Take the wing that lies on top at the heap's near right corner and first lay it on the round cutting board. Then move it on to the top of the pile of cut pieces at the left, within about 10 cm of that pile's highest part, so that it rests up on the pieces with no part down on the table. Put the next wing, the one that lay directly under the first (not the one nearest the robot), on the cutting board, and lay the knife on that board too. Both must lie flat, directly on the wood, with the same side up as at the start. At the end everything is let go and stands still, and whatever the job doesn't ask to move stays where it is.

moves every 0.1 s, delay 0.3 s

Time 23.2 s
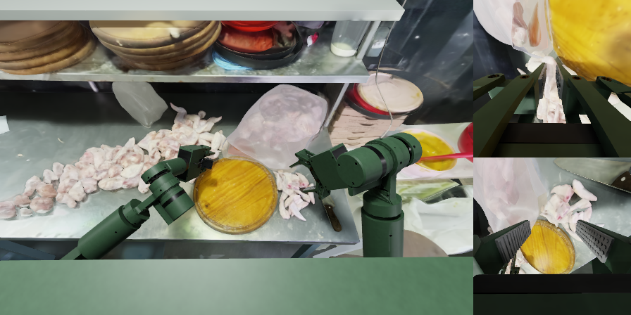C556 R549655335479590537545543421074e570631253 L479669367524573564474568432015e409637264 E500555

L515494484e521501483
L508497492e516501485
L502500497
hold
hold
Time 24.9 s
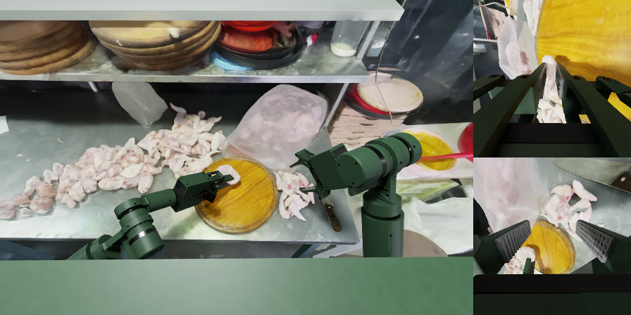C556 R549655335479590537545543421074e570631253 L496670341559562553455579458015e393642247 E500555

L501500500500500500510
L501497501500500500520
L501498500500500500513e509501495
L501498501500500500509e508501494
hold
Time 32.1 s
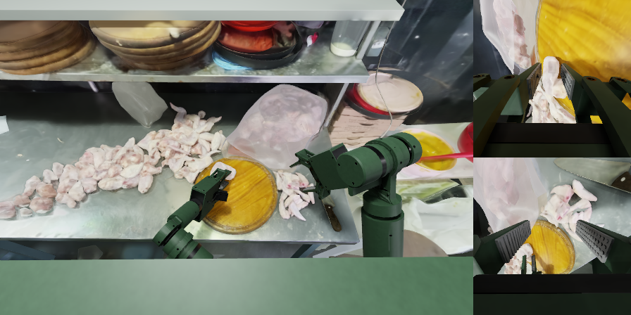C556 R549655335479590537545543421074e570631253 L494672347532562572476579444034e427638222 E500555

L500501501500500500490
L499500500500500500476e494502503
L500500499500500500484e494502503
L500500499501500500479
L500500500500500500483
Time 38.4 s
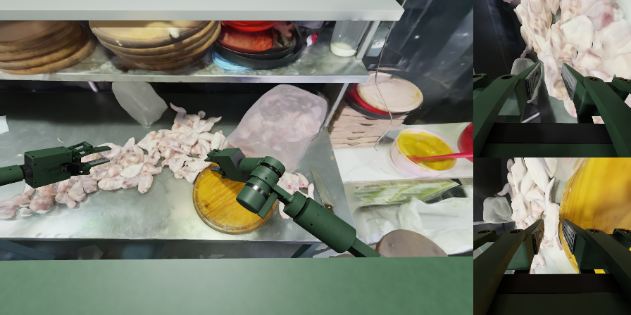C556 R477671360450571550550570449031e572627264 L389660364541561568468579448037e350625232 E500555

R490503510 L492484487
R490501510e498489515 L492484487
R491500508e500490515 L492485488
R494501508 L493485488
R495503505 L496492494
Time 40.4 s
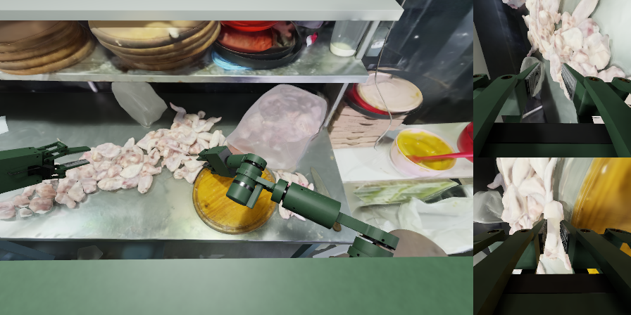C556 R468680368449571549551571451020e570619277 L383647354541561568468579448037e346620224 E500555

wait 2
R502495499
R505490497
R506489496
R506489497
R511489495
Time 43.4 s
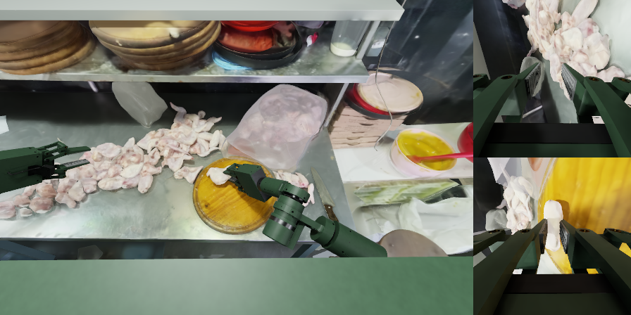C556 R494673349456571555544571445019e590635258 L383647354541561567468579448037e346620224 E500555

R500499500500500500509
hold
hold
hold
hold
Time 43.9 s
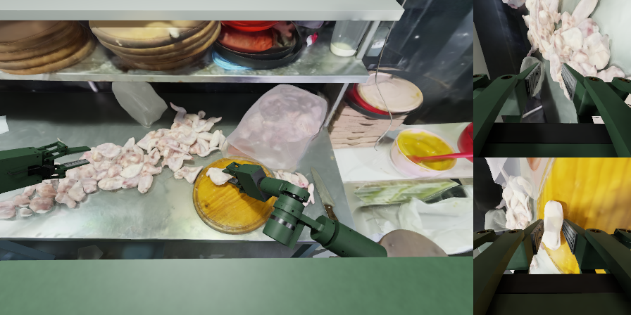C556 R494673349456571555544570444033e589635258 L383647354541561567468579448037e346620224 E500555

R504493494498501498500
R509486488496502497500
R513480486495502496500
R518480485494501494500
R530483486495496491505
R540487487496492487505
R548488488496491485507
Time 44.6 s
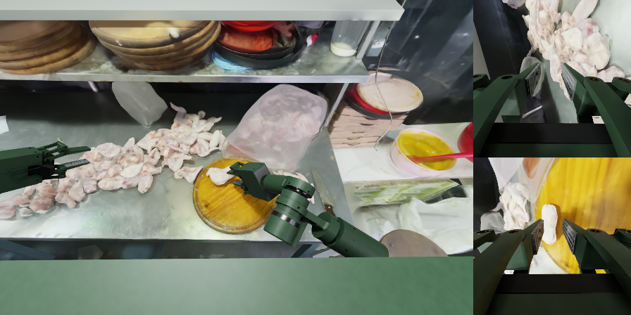C556 R499668344462578551547563438033e588634260 L383647354541561567468579448037e346620224 E500555

R549488488497491485505e506495513
R552491487497491485507e507495511
R550493486496490485505
R550497487495487486507
R550500486493485488506
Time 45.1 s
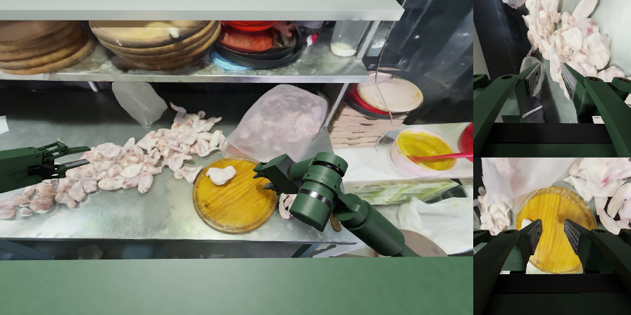C556 R524662336478589539571542443039e591631268 L383647354541561567468579448037e346620224 E500555

R552504485491481490509
R550508485489477493506
R550511485489477493509
R551513486489477493507e529497501
R549514485489479493508e526497499
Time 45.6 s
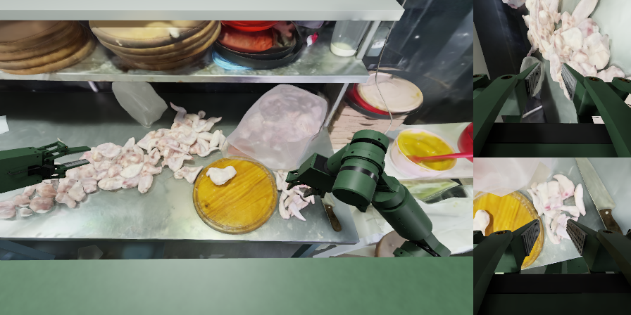C556 R552663326490597521593517466048e602629274 L383647354541561567468579448037e346620224 E500555

R544513486490480494506
R534509490493485495506
R525506493495490496500
R512503496497495498500
R503500499
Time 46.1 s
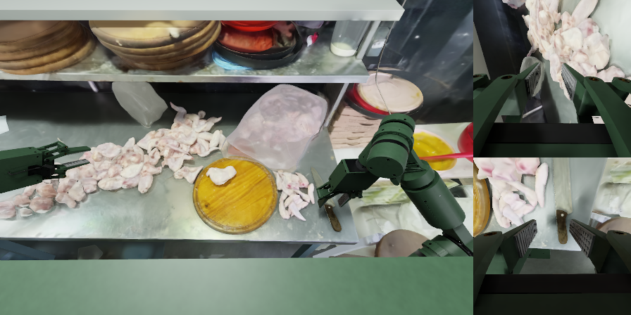C556 R576670318498600498600502506057e617627276 L383647354541561567468579448037e346620224 E500555

hold
hold
R499510499500499500493
R498520498500499500493
R499524498500500500488
R500524499500500500494
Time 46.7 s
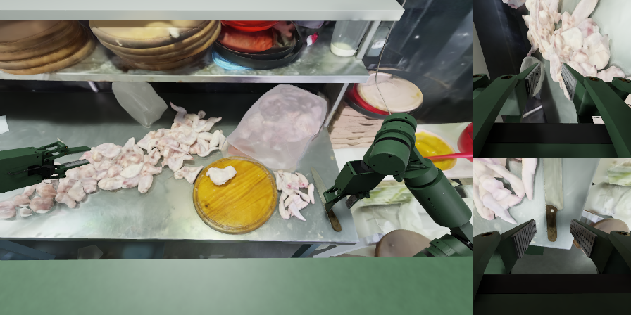C556 R581672317501600495599499512058e621626275 L383647354541561567468579448037e346620224 E500555

R500518499
R501512499
R501506499500500500482
R501502499500500500482
R500501500500500500462
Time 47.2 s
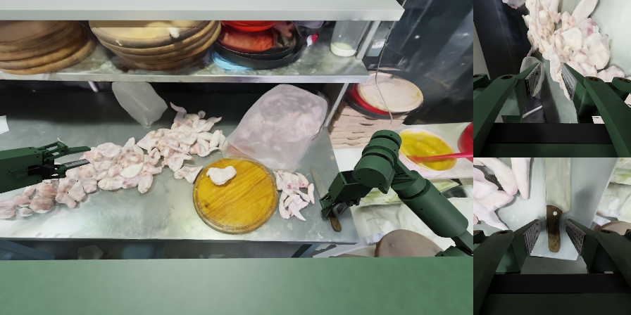C556 R580683317501600495599500513045e623628270 L383647354541561567468579448037e346620224 E500555

R500500500500500500474
R500500500500500500475
R500500500499500500475
hold
hold
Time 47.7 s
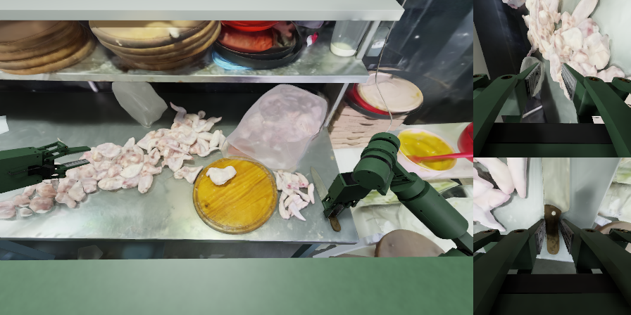C556 R580684316501600495599500513026e623628270 L383647354541561567468579448037e346620224 E500555

hold
hold
R500490499
R499480499
R494473500
R490470498
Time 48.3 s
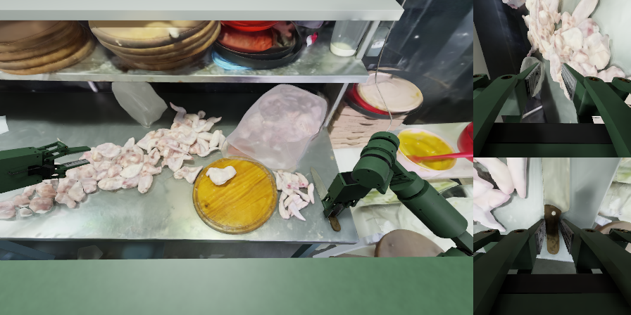C556 R581684316501600494599500513026e623628270 L383647354541561567468579448037e346620224 E500555

R489473498
R489477498
R493487499
R498497501
hold
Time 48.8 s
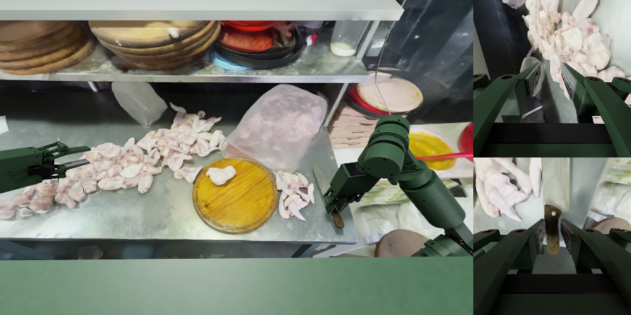C556 R577670315501600494599499513026e618626276 L383647354541561567468579448037e346620224 E500555

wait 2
R494499500500507500490
R488498501500514500490
R480497501500521500490
R474497501500527500490
R471497501500530500490
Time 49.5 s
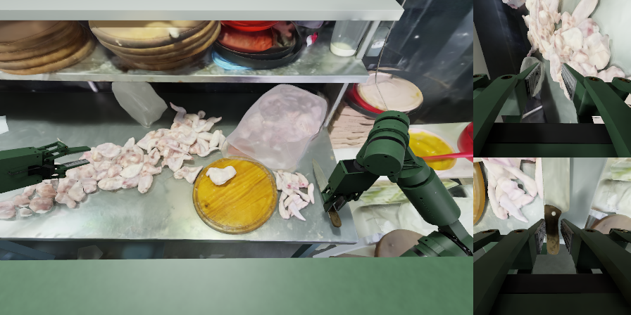C556 R574668315501600494600500505026e613626277 L383647354541561567468579448037e346620224 E500555

R470496502500533500490
R469496502500533501490
R469497501500532501490
R469498501500532500490
R469498502500532500490
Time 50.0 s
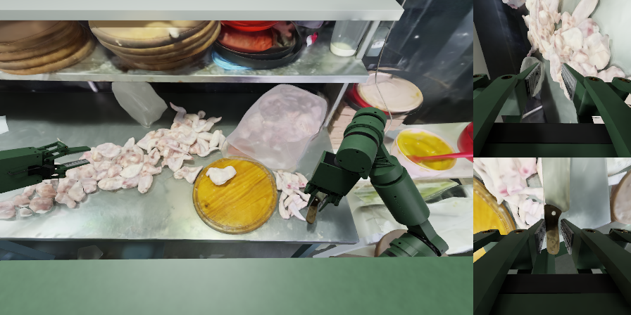C556 R560666316498600495586499450026e598627277 L383647354541561567468579448037e346620224 E500555

R460497502500519500490
R451497503500506500490
R448498504
R446499504
R447499504
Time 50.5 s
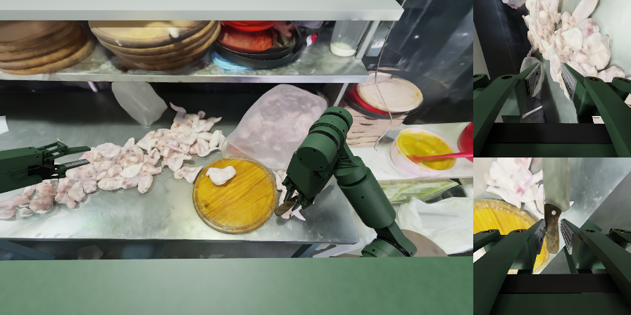C556 R541666318496600497552500414026e580625275 L383647354541561567468579448037e346620224 E500555

R447500504
R447500504
R448499504
R457509503e481472510
R465519503e487477508
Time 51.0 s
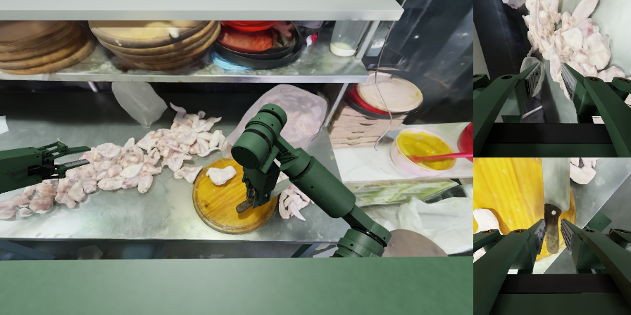C556 R511666321496600497551500414026e563614278 L383647354541561567468579448037e346620224 E500555

R481523504
R492524501
R497520500
R499513499
R500506499500500500514e505499505
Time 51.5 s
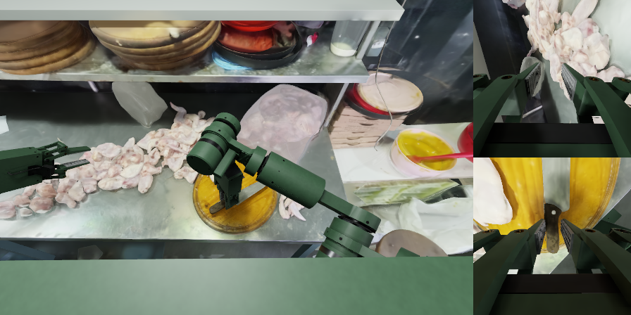C556 R492674322496600497551500414026e554603281 L383647354541561567468579448037e346620224 E500555

R500501500500500500507e505498506
R501500501500500500506
hold
hold
hold
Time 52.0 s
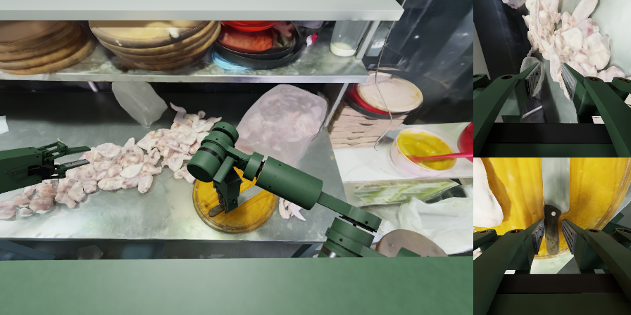C556 R492679322496600497551500414031e555603281 L383647354541561567468579448037e346620224 E500555

R501499500500500500513
R500499500500500500513
R500500500500500500510
hold
hold
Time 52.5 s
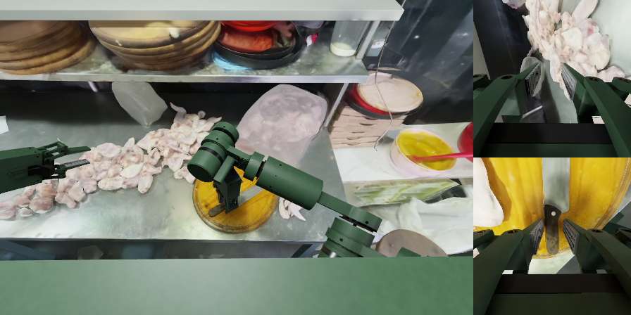C556 R492679322496600497551500414038e555603281 L383647354541561567468579448037e346620224 E500555

hold
R500490500
R500482500
R503478499
R507476498
R514474496500500500506e516502512
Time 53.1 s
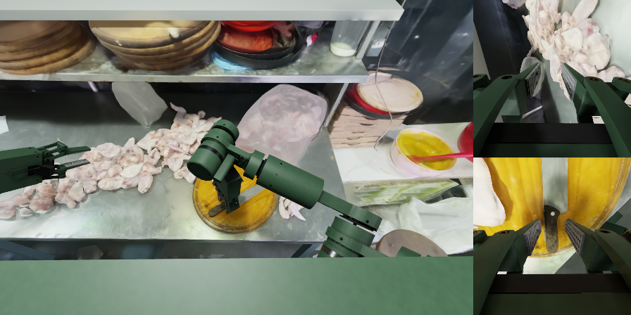C556 R492676322496600497551500414043e556603282 L383647354541561567468579448037e346620224 E500555

R520473493500500500506e520504513
R518479495500500500506
R513484496
R506492498
R501498500
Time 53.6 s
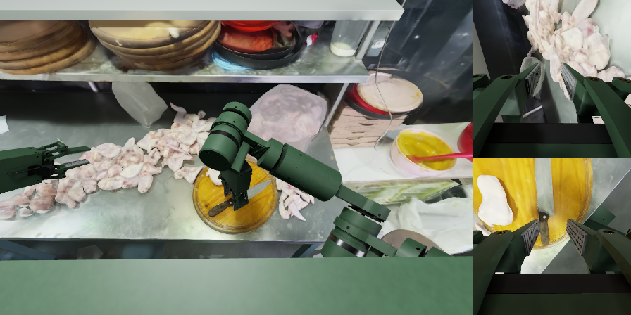C556 R499663320496600497551499414047e561603286 L383647354541561567468579448037e346620224 E500555

hold
hold
hold
hold
hold
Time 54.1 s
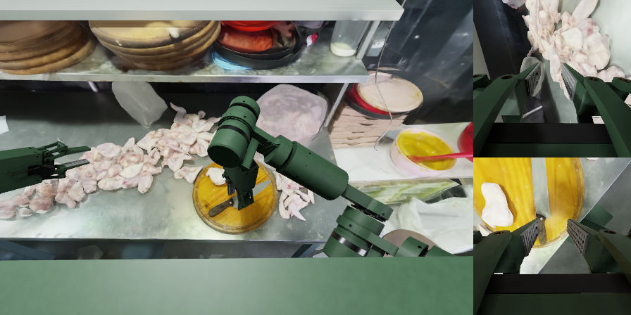C556 R501660319496600497551499414048e562604286 L383647354541561567468579448037e346620224 E500555

hold
hold
hold
hold
hold
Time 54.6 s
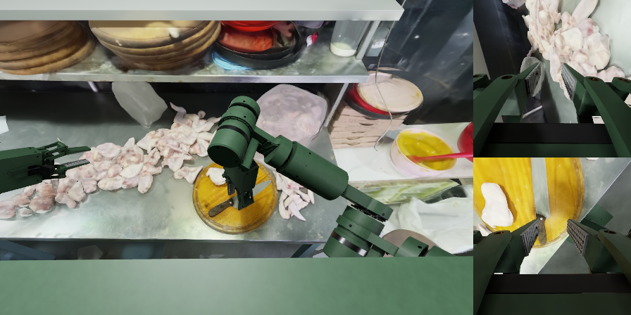C556 R501660319496600497551499414048e562604286 L383647354541561567468579448037e346620224 E500555

hold
hold
hold
hold
hold
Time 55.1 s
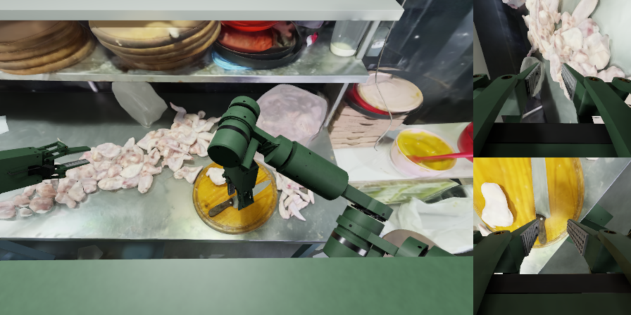C556 R501660319496600497551499414048e562604286 L383647354541561567468579448037e346620224 E500555

done
